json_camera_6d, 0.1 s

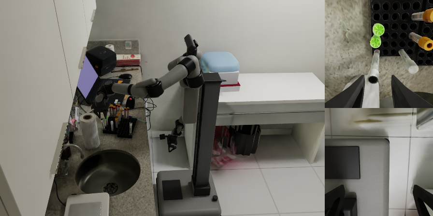R 56 316 2460, -30 80 52, -7 -56 82, 89. L -364 55 1870, 2 79 61, 99 7 -13, 34. Base. Camera 1224, 0 -83 -56
{"right": {"position": [0.056, 0.316, 2.460], "rotation": [-0.950, -0.213, -0.227, -0.070, -0.564, 0.823], "gripper": 0.089}, "left": {"position": [-0.364, 0.055, 1.870], "rotation": [0.149, -0.606, 0.782, 0.989, 0.074, -0.131], "gripper": 0.034}, "base": [0.000, 0.000, 0.000]}

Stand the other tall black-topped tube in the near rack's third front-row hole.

{"right": {"position": [0.056, 0.316, 2.460], "rotation": [-0.951, -0.212, -0.226, -0.070, -0.564, 0.823], "gripper": 0.089}, "left": {"position": [-0.364, 0.062, 1.874], "rotation": [0.147, -0.607, 0.781, 0.989, 0.070, -0.131], "gripper": 0.035}, "base": [0.000, 0.000, 0.000]}
